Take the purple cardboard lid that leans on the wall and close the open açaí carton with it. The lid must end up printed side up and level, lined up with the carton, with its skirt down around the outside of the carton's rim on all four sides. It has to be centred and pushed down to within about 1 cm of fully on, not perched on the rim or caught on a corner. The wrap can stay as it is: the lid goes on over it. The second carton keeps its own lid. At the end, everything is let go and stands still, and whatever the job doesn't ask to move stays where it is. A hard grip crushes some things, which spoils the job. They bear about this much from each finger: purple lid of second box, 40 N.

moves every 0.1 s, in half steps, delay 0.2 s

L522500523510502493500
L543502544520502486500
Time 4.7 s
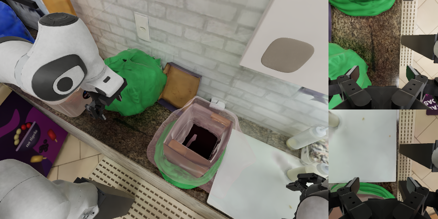C558 R585626252500600499452500412085e529542148 L450626327502600501453502412085e392542221

L545506543518502487500
L543508539517502490500
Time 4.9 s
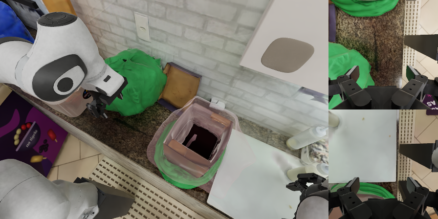C558 R585626252500600499452500412085e529542148 L452625330506600506452508412085e392542222

L550500549520504486500
L545502543518502487500
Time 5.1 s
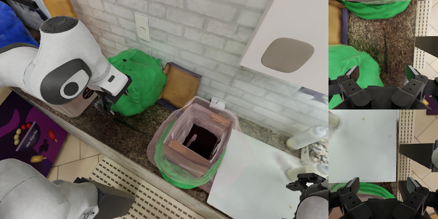C558 R585626252500600499452500412085e529542148 L456626334510599513452516414085e393541224

L541510540516502488500
L546502547520502486500
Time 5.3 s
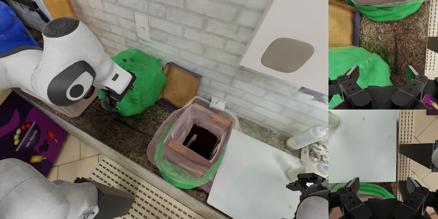C558 R585626252500600499452500412085e529542148 L462625339515597520452525416085e394540226

L546502542518504487500
L542506542518504487500
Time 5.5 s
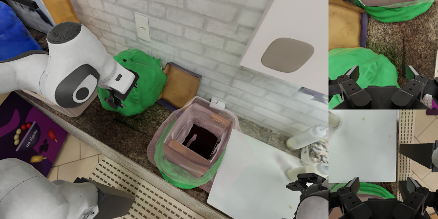C558 R585626252500600499452500412085e529542148 L466626344519595526453532418085e395538229

L547502549522502485500
L542504542518502487500
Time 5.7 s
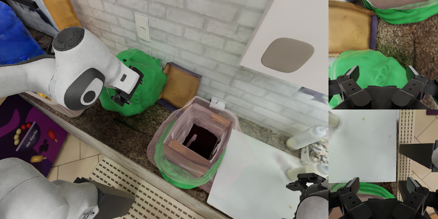C558 R585626252500600499452500412085e529542148 L470626348524592532453540421085e397537232

L544508541516504488500
L547500549520504486500
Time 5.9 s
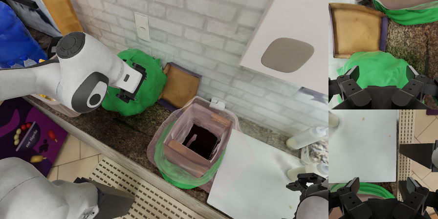C558 R585626252500600499452500412085e529542148 L475626353529587539455549425085e399536236

L543500544518502487500
L543506544518502487500
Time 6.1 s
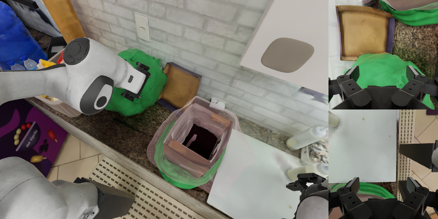C558 R585626252500600499452500412085e529542148 L479626358533583544456555429085e401535241

L547498549522504485500
L543502544518504487500
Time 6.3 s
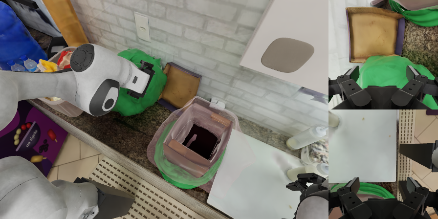C558 R585626252500600499452500412085e529542148 L484627362537578550459562433085e404534247

L544506546516502488500
L542496547518502487500
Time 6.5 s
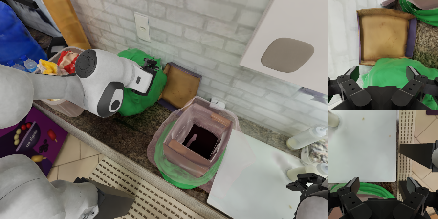C558 R585626252500600499452500412085e529542148 L488626367542572555461569439085e407533253

L540500543519502489500
L523506525510502493500
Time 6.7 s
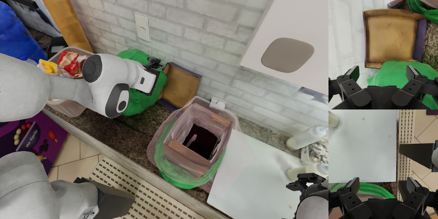C558 R585626252500600499452500412085e529542148 L493626371545567559464574444085e410534261

L516500521508502494500
L517496523508502494500
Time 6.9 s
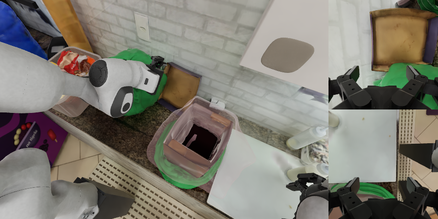C558 R585626252500600499452500412085e529542148 L496627375548562562466579448085e413534267

L523500525510500493500
L521504517507500497500
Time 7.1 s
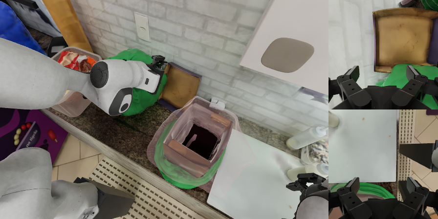C558 R585626252500600499452500412085e529542148 L497626376549560563467580450085e414535268

L515500513505502497500
L510498513505502496500
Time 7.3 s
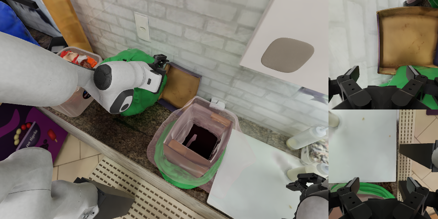C558 R585626252500600499452500412085e529542148 L500627379551556566469583453085e420536271

L509500515505500496500
L510502513505500497500
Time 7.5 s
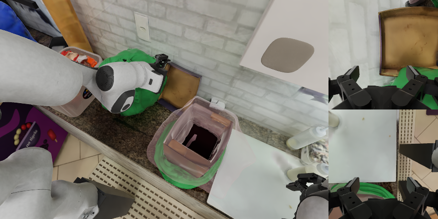C558 R585626252500600499452500412085e529542148 L501626380552554566470584455085e423536272

L515500508505500497500
L510500506
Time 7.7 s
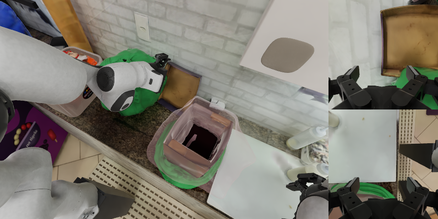C558 R585626252500600499452500412085e529542148 L502626381553552567471585456085e425537273

L504502505
hold
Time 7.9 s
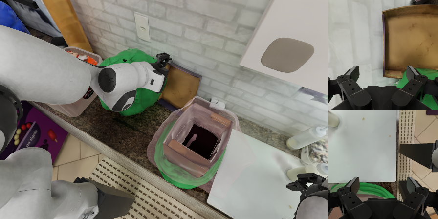C558 R585626252500600499452500412085e529542148 L503626382553551568471586458085e427538273

hold
hold
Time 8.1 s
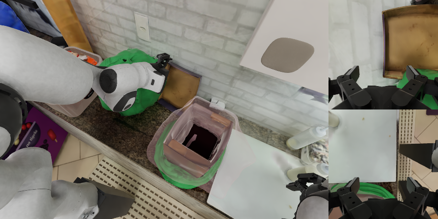C558 R585626252500600499452500412085e529542148 L503627382553551568472586458085e428538274

hold
L522510509500502500460
L542518520500502500460
L555524527500502500460
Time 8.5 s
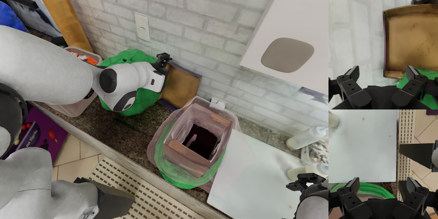C558 R585626252500600499452500412085e529542148 L504627383553551568471586458083e429538274

L554522525499500498460
L549520524499500498465
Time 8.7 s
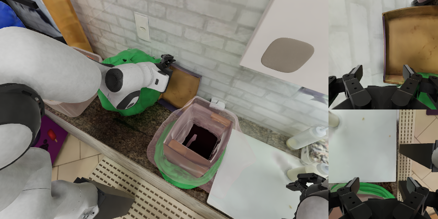C558 R585626252500600499452500412085e529542148 L509629385553551567471586458069e434540276

L547520524500502500474
L530514517500502500483
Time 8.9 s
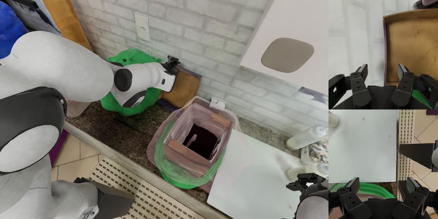C558 R585626252500600499452500412085e529542148 L514631387554551567471586458051e439543278

L518512520500500500492
L513512523
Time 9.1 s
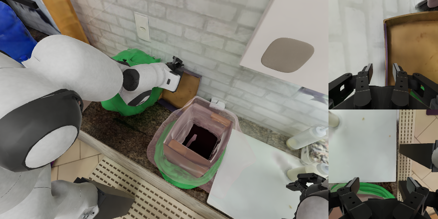C558 R585626252500600499452500412085e529542148 L519634389554551567471586458033e443545280

L520518524
L520514519
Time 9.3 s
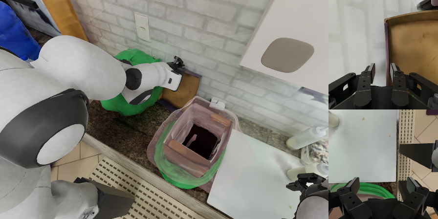C558 R585626252500600499452500412085e529542148 L520635391554551567471586458029e445547281

L509504509
L506504508
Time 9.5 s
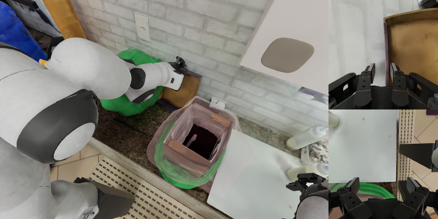C558 R585626252500600499452500412085e529542148 L522637393554551567471586458029e447549283

L507506510
L510508513
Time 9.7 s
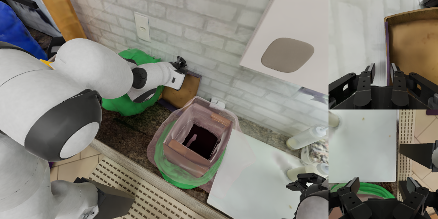C558 R585626252500600499452500412085e529542148 L523637394554551567471586458029e448550284

L510506511
L508506507e495504513
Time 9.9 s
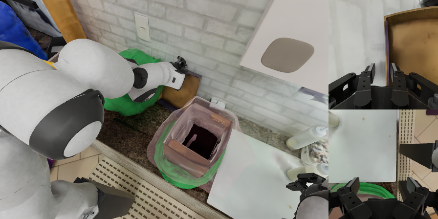C558 R585626252500600499452500412085e529542148 L523638395554551567471586458029e449551285

L505504506e493504514
L504504509
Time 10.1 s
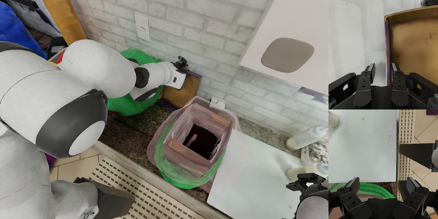C558 R585626252500600499452500412085e529542148 L524639396554551567471586458029e449552286

L504500503500500500470
L504500503500500500470
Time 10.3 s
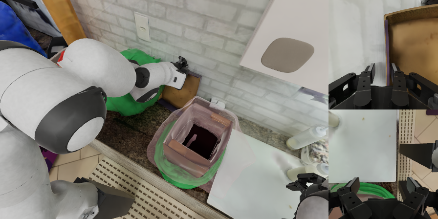C558 R585626252500600499452500412085e529542148 L525639397554551567471586458029e449552287

L501500502500500500473
L499500503500500500482
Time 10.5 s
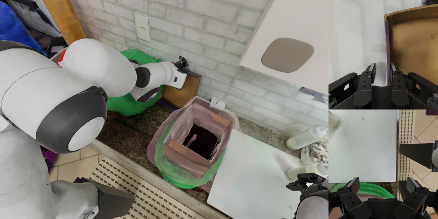C558 R585626252500600499452500412085e529542148 L525639397554551567471586458022e449552287

L500500500500500500491
hold
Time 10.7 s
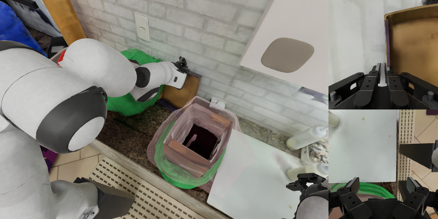C558 R585626252500600499452500412085e529542148 L525639397554551567471586458006e449552287

hold
hold
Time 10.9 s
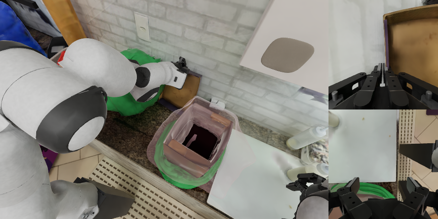C558 R585626252500600499452500412085e529542148 L525639397554551567471586457003e449552288

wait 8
R482492517505506515500 L497476493
R464484537509510529500 L493450486
R465482539510510531500 L491426486
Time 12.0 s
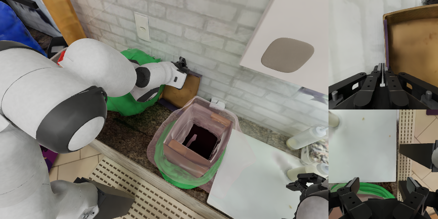C558 R584626252498600500451499413085e529542148 L525639397554551567471586458003e448551287

R473486532507508523500 L491428491
R474490525508508521500 L496434495
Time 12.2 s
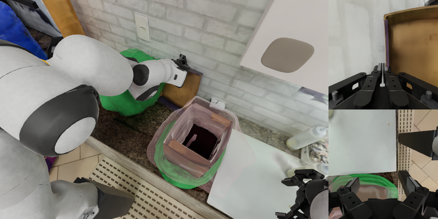C558 R581624256487599504448497415085e531541149 L525632396555550567471586459003e445549285

R482492517505504515500 L496460497
R484492518505504515500 L497456495
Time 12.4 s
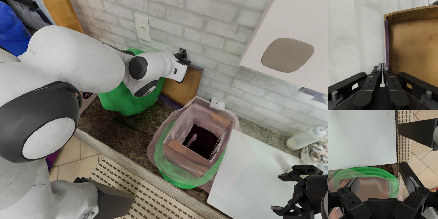C558 R578623259480598508445495416085e533540151 L524625395554551567471586458003e441545282

R478490524507506519500 L497446495
R472486531508508523500 L497424495
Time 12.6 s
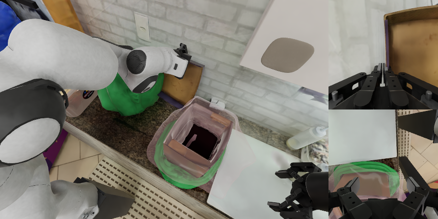C558 R576622261475596510444494417085e535539151 L524620395554551567471586458003e437543280

R483492519504504514500 L495448498
R484492518504504514500 L496456497
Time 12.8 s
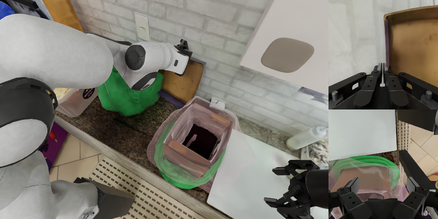C558 R573621264468594514442492419085e536539152 L524613394554550567471586459003e434541278

R478488524505506520500 L500450496
R473488528507508523500 L497424495
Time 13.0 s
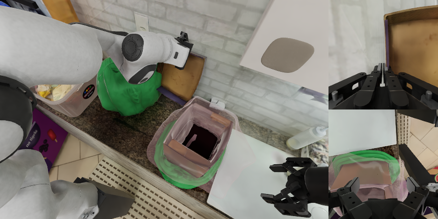C558 R572620265464592516441491420085e537539152 L523608394554551567471586458003e430539276

R484492518504504514500 L493446499
R483492519506504513500 L496460491
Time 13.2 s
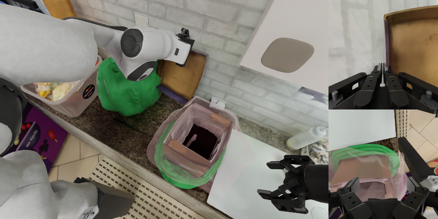C558 R569619268457588519440488421085e538538153 L523601394554550567471586459003e427538275

R478488524507508519500 L493454486
R474488530508508523500 L488428479
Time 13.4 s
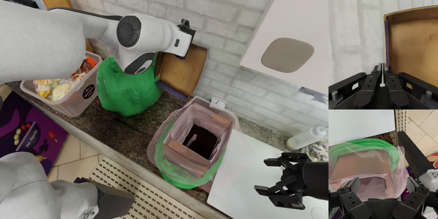C558 R567618270453586521439486422085e540538154 L523596393554550568471586459003e424537273

R483494521505504515500 L489452481
R483492521505504515500 L486468476498504501497
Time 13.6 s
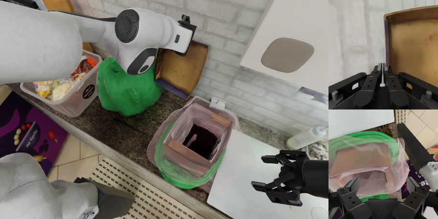C558 R565617272448582525438483423085e541538154 L522590392554550568471586459003e422536270

R479488525507508519500 L478470466
R473488528508508523500 L469450448497504499497
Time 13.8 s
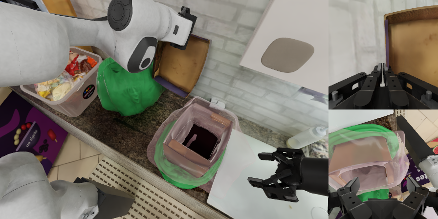C558 R563616274444578527438481424085e542537155 L521585390554551567470586458003e418535266

R484494518506504513500 L476466463
R484494518506504513500 L477488465
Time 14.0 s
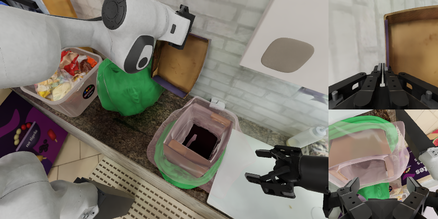C558 R560615277439573531437478426085e543537156 L519580386556551566470586459003e415534263

R481490525507508519500 L475500452498502501497
R474490530508508523500 L461488432498504501497
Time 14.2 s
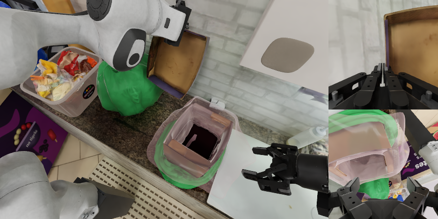C558 R559614279436569533437477426085e544537156 L517577382556552565469586458003e410533259

R485496520506504513500 L467486454
R483492521504506514500 L473498457498502501497
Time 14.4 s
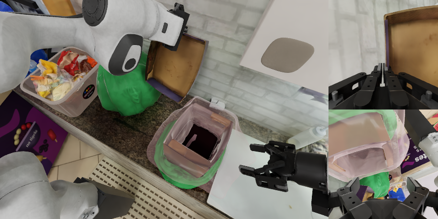C558 R556613281432563537436474427085e545537157 L514577377557552564469585459003e406533256

R480488523507508519500 L475508452498504501497
R473490528508508523500 L461502432497504499497
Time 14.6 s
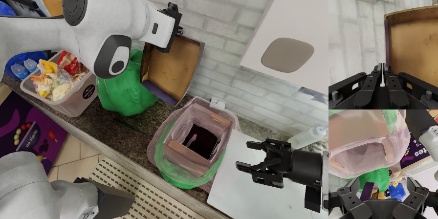C558 R554612283430559539436472428085e546536158 L511575372557552563468585459003e401534251

R485496520506504513500 L468498451
R483492521506504513500 L473502457498502501497
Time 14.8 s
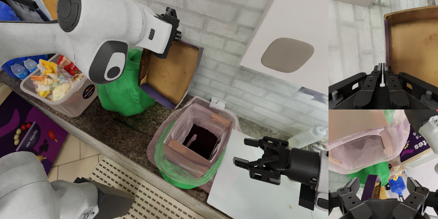C558 R553610285427554542436470429085e546536158 L510576368558553562467585459003e399534249

R481486525507508519500 L474504450498504501497
R473490528508508523500 L461502432496504502497
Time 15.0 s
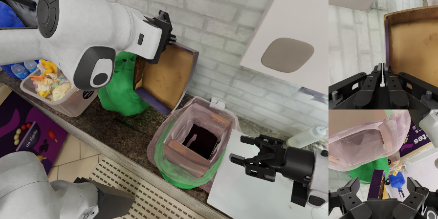C558 R550610288425548545437467430085e547536160 L505575361559553561467585459003e391536243

R485498520506506513500 L468500451e462522452
R480490527507508519500 L489502485e494506478
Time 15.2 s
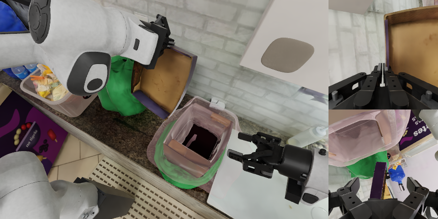C558 R548608290423541548438464431085e548536160 L502576356560554560466584459003e388538239

R469480537509512529500 L504504505
R473492528508506521500 L504502503
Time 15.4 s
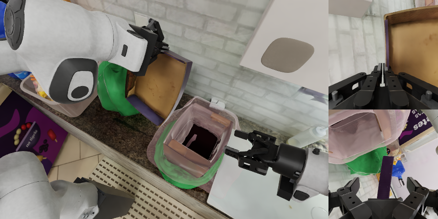C558 R546607292422536551438462431085e549535162 L499575351560554559465584458003e383540235

R481496525508506516500
R483484526508508521500
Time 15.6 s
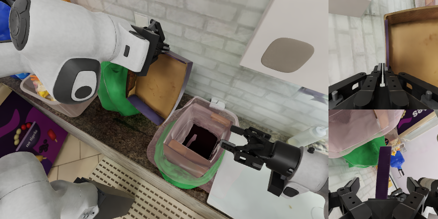C558 R542606296420526555440458432085e550535163 L500576352559554559465584458003e384539235

R475486527508508521500
R484500517504504509500
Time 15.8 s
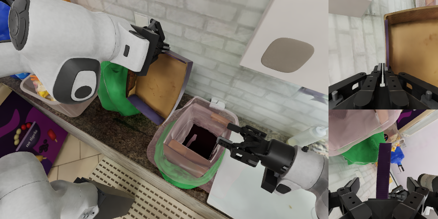C558 R541604298420520557441456433085e551535165 L500576352560554559465584458003e384539235

R492494515504504509500
R491492513505504511500
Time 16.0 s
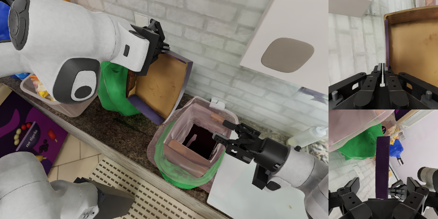C558 R538604300421514559442453433085e551535167 L500576352559554559465584458003e384539235

R487496515505504511500
R489498514504504509500
